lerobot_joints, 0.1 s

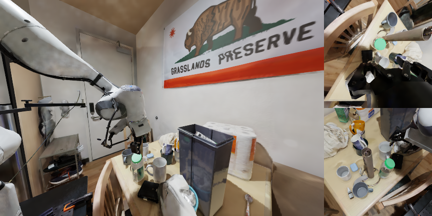R joints 0 -16 -6 -151 30 144 22, 461 -6 248, 25 30 -92, 75 54 38, 78. Camera 250 -452 530, 62 78 -12, 78 -62 0
{"j1.pos": -0.5, "j2.pos": -15.8, "j3.pos": -6.5, "j4.pos": -151.2, "j5.pos": 29.9, "j6.pos": 144.3, "j7.pos": 22.0, "grip.pos": 89}

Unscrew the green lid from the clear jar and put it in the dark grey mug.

{"j1.pos": 1.1, "j2.pos": -17.8, "j3.pos": -7.9, "j4.pos": -156.0, "j5.pos": 36.5, "j6.pos": 147.8, "j7.pos": 19.9, "grip.pos": 89}
